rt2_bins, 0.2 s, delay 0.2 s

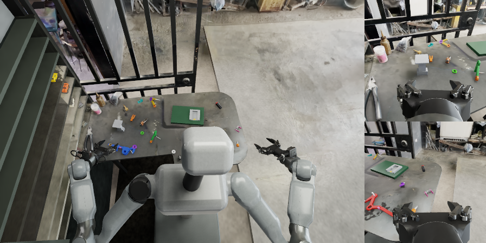R 291 -448 173, 74 32 -59, 39 -92 -1, 89. L 323 475 136, 78 -26 -57, -29 -96 3, 89. Camera -184 39 1283, 49 -1 -87, -2 -100 0

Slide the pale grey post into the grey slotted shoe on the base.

0 128 128 128 128 128 128 0 160 127 113 130 123 134 0
